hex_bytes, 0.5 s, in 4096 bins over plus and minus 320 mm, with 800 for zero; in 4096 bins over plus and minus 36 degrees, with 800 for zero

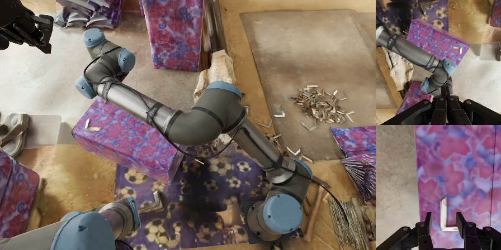R -350 842 650, -2 100 -4, -39 -4 -92, 45. L -310 334 382, 2 95 31, -100 3 -2, 0. Camera 1069, -1 87 49, 100 1 0

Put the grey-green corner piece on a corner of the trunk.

85E74C7BF80180082D7AC800800800800800800FEB
